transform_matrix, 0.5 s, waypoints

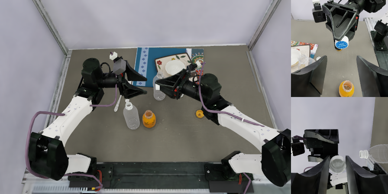R 283 -12 294, 53 85 -3, -3 -2 -100, 29. L 272 53 308, 1 -100 -1, -100 -1 2, 56. Camera -162 10 959, 50 5 -86, 1 -100 -5
right matrix: 0.850 -0.030 0.527 0.283 -0.527 -0.021 0.849 -0.012 -0.015 -0.999 -0.034 0.294; gripper: 0.029
left matrix: 0.017 -1.000 0.015 0.272 -0.006 -0.015 -1.000 0.053 1.000 0.017 -0.007 0.308; gripper: 0.056

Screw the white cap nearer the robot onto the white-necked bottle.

right matrix: 0.849 -0.037 0.526 0.283 -0.527 -0.028 0.849 -0.012 -0.017 -0.999 -0.043 0.291; gripper: 0.018
left matrix: 0.015 -1.000 0.009 0.270 -0.008 -0.009 -1.000 0.008 1.000 0.015 -0.008 0.302
